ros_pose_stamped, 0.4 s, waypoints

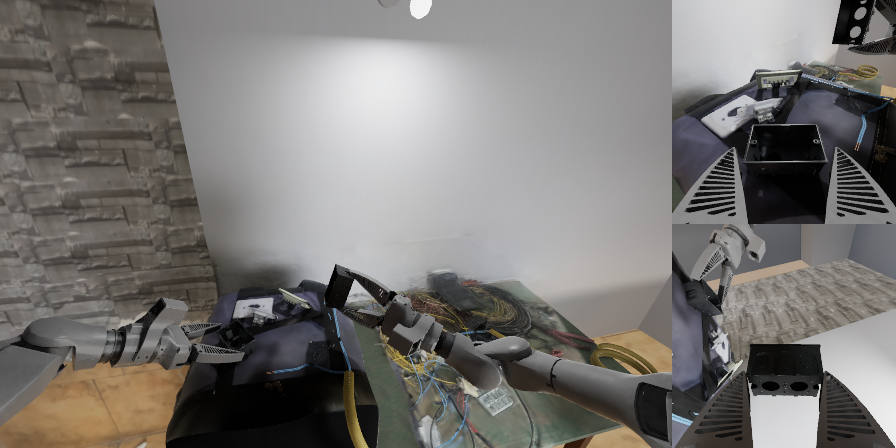R 463 -10 517, 51 84 17, 16 -29 94, 95. L 400 299 406, 57 -58 -58, -71 -70 0, 119. Base. Camera -111 24 969, 91 0 -41, 0 -100 1
right_pose: {position: {x: 0.4630, y: -0.0097, z: 0.5173}, orientation: {x: 0.263, y: 0.587, z: 0.760, w: 0.098}}
right_gripper: {position: 0.0952}
left_pose: {position: {x: 0.4001, y: 0.2986, z: 0.4062}, orientation: {x: 0.821, y: -0.342, z: 0.421, w: 0.177}}
left_gripper: {position: 0.1187}
base: {forward: 0.0000, left: 0.0000, turn_left: 0.000}

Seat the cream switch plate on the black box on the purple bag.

right_pose: {position: {x: 0.4630, y: -0.0098, z: 0.5173}, orientation: {x: 0.263, y: 0.587, z: 0.760, w: 0.098}}
right_gripper: {position: 0.0918}
left_pose: {position: {x: 0.4095, y: 0.2869, z: 0.4347}, orientation: {x: 0.867, y: -0.310, z: 0.359, w: 0.155}}
left_gripper: {position: 0.1200}
base: {forward: 0.0000, left: 0.0000, turn_left: 0.003}
